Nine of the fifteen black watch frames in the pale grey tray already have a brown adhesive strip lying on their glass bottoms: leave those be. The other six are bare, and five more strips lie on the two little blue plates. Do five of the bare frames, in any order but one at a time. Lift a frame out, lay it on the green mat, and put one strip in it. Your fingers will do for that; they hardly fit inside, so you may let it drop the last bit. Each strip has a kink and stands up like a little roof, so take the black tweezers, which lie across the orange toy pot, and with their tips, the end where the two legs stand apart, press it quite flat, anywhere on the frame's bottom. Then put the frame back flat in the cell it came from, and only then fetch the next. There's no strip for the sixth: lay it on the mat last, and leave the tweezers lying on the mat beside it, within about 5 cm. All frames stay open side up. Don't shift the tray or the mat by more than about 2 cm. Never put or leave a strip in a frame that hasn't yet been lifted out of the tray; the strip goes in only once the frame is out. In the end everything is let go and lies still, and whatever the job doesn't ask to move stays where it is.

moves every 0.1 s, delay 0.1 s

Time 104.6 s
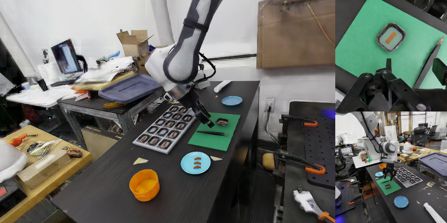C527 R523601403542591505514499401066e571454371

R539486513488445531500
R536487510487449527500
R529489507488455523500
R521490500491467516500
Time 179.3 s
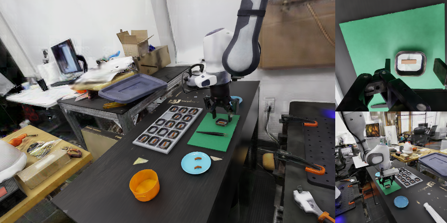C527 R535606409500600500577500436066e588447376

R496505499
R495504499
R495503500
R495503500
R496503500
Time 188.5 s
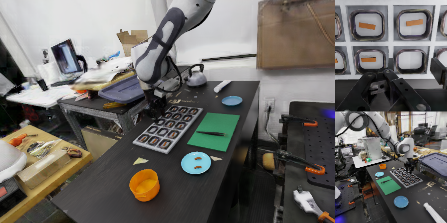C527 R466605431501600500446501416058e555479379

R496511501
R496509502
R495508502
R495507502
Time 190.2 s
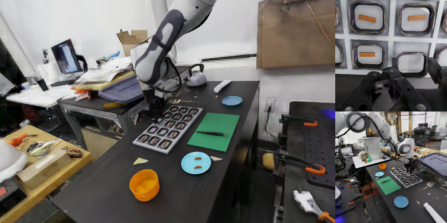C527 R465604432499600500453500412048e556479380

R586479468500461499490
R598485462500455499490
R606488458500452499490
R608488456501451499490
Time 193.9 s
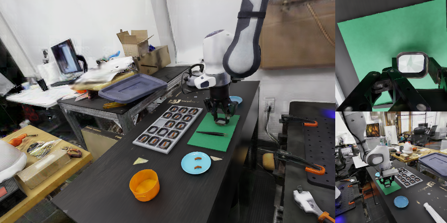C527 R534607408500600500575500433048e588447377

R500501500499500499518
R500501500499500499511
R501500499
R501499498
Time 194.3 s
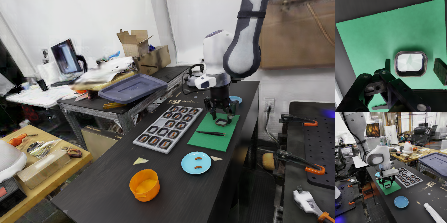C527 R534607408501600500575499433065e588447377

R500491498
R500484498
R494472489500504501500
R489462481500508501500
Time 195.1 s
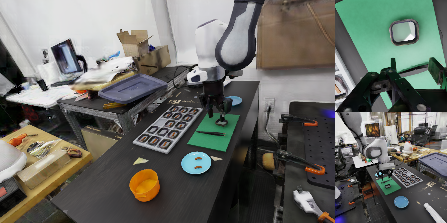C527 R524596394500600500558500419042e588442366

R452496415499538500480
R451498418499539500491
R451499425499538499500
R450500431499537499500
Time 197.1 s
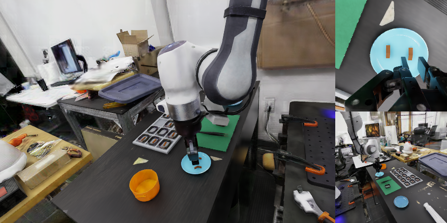C527 R499602353501600500497500400022e570447354

hold
R501498501
R501498501
R502498501
R501498500
R501498500
R501498500
R501498500
R502498500
R502498500
R502498500
R502498500
R502498500
R502498500
R502499500
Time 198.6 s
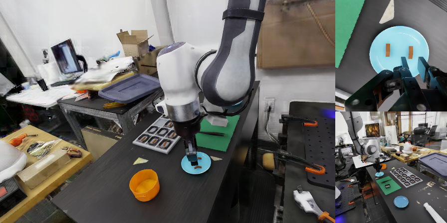C527 R498602353500600500497500400022e570447354

R503500500
R503500500
hold
hold
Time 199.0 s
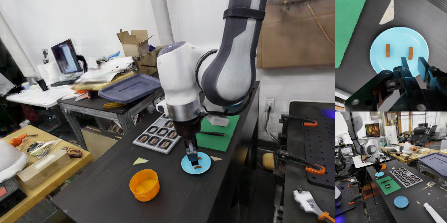C527 R499602353500600500497500400022e570447354

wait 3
R499501500
R498502499500501500500
R498505499
R498507499
R498510499
R498514499
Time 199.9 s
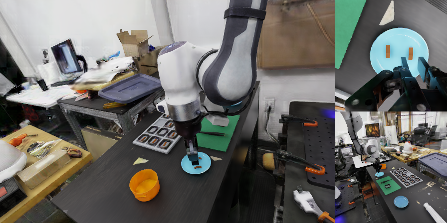C527 R499602353501600500497500400022e570447354

R498516499
R497518498
R496517498
R495517498
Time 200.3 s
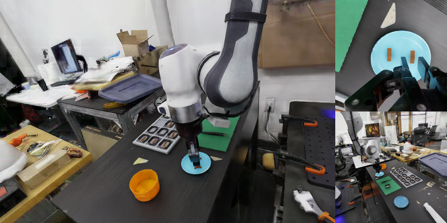C527 R500604353501600500497501400022e569448354

R494515498
R494513498
R494511498
R493510498
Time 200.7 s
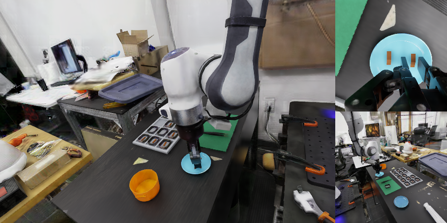C527 R500606353501600500497500400022e568449354

R493509498
R493509498
R494508498
R495506499
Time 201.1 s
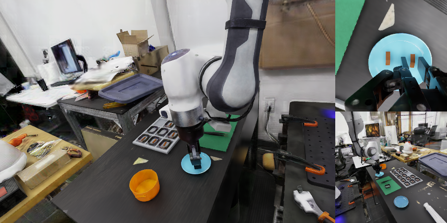C527 R500607352501600500496500400022e567450355

R496503500500501500478
R497500501500500500478
R500498501500500500481
R502497500500500500492
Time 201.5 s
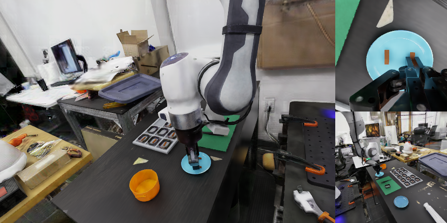C527 R498608352500600500496500400006e566451355

R503491500500500500494
R503485500500500500494
R508473507500502500494
R512461513500505500494
R527459532500511499494
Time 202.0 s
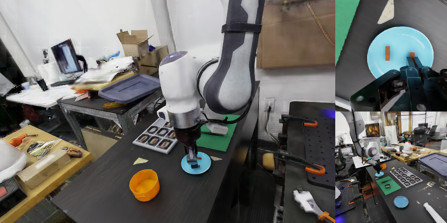C527 R497606353499600500495500400006e567450355

R543462548500516498494
R556472563500520498494
R563481569499523498494
R565487571499524498494
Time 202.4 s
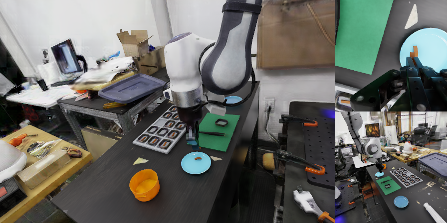C527 R505598371499600501473500404006e576444357

R563490570499525498494
R560491568499525499494
R558492567499525500494
R551493557499521501494
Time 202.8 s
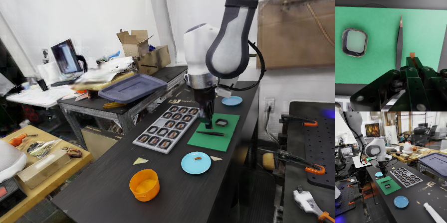C527 R519598392501600501450501413006e583442362

R545495549499518501494
R531501529499512501494
R520507513499507501494
R510514501498503501494
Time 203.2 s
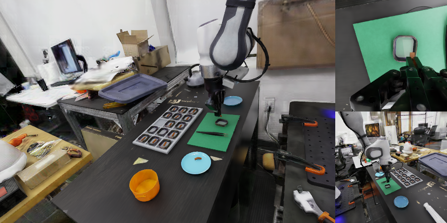C527 R531598410501600501434502425006e586443366

R505520495
R504520494
R504517496
R503510498
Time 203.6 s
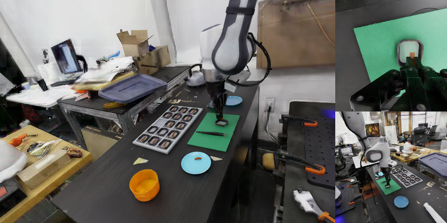C527 R532603409501600500434501425006e584445368

R502504499
hold
R501499499
R502499499
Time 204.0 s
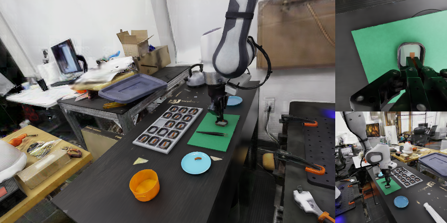C527 R532605409500600500433500425006e583446370

R502499499
R502499498
R501499498
R501499498
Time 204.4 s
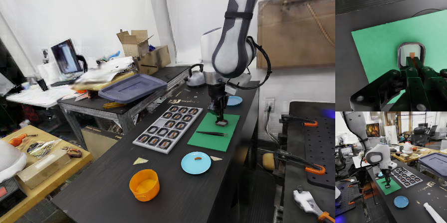C527 R532605409500600500433500426006e583446370

R501499498
R501499498
R501499498
R501499498
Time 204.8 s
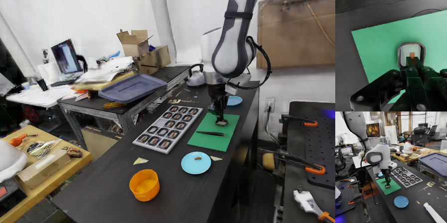C527 R532605408500600499434500425006e583446370

R502499498
R502499499
R502499500
R501498500
R500498500
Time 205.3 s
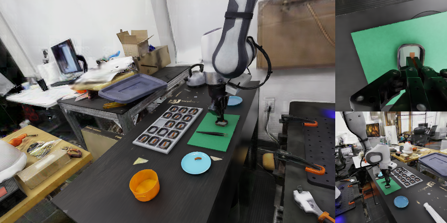C527 R533605408500600499433500425006e583446370

R500498500
hold
hold
hold
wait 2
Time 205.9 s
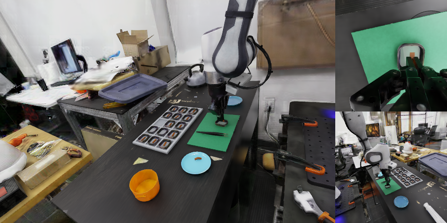C527 R533604408500600499433500425006e583446370

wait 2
R499502501
R498503502500501500494
R498504502
R498505502
R498505502
R498505502
R498504502500501500514
R498504502500501500506
R498503502500501500505
R498503502
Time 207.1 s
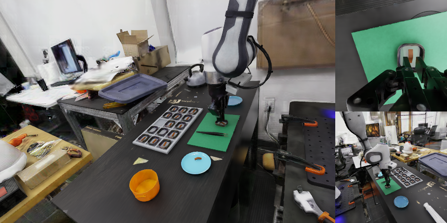C527 R533604408500600499433500425011e583445370

R498497502
R498491502
R497480499498500497500
R495470497495499494500
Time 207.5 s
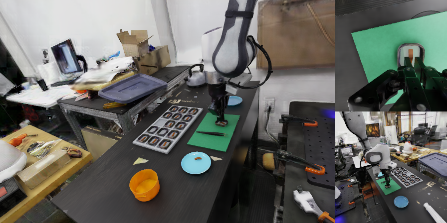C527 R533604408500600499433499426011e584445369

R493470490489497487516
R490474485484495482516
R487482482481493477514
R484490480479492475500
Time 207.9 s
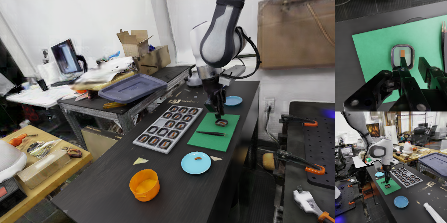C527 R532597405513599489435500424026e584444367

R482498480478492473500
R480505480477492472500
R479508481477492471500
R478509482478492470500
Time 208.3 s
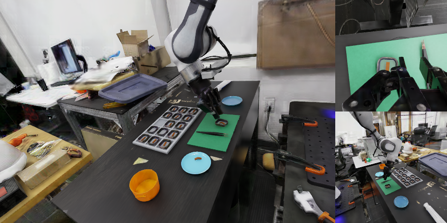C527 R529593396542586470442500419028e575452372

R479509485480492471500
R479509488482493473500
R483513494488494479500
R487516500492496485500
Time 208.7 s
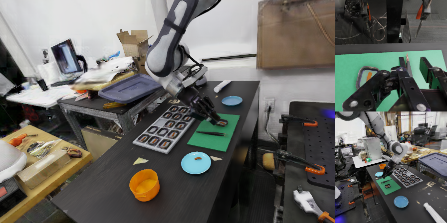C527 R525594390564565459447498415028e562468378

R492518505496497491500
R496518507499498494500
R498514508500498495500
R499510508501498496500
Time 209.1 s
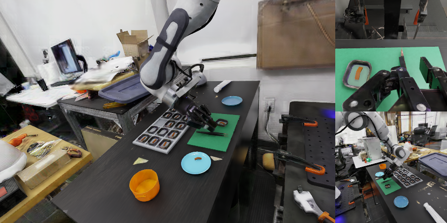C527 R523600389567560456447497415028e557477381

R500505508501498496500
R501501508502497496500
R501499508502497496500
R502498508502497496500
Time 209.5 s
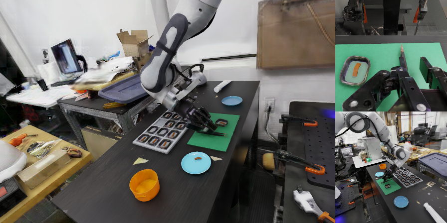C527 R522602389567560456447497415028e556480381

R502498507502497496500
R503499507502497496500
R502500506502498497500
R501501504502499497500
